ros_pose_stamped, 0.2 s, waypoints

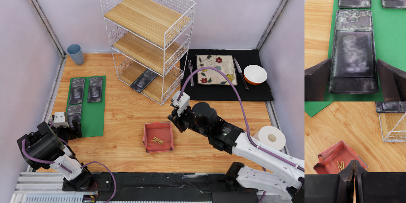R 215 -44 209, 57 72 -40, 78 -63 0, 0. L 263 425 30, 94 7 -33, 8 -100 1, 75. Camera -162 5 971, 51 2 -86, 1 -100 -2
right_pose: {position: {x: 0.2146, y: -0.0442, z: 0.2090}, orientation: {x: -0.754, y: -0.361, z: -0.495, w: 0.239}}
right_gripper: {position: 0.0000}
left_pose: {position: {x: 0.2628, y: 0.4245, z: 0.0299}, orientation: {x: -0.814, y: -0.034, z: -0.580, w: 0.019}}
left_gripper: {position: 0.0749}

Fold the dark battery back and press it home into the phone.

left_pose: {position: {x: 0.2617, y: 0.4235, z: 0.0233}, orientation: {x: -0.815, y: -0.035, z: -0.578, w: 0.017}}
left_gripper: {position: 0.0344}
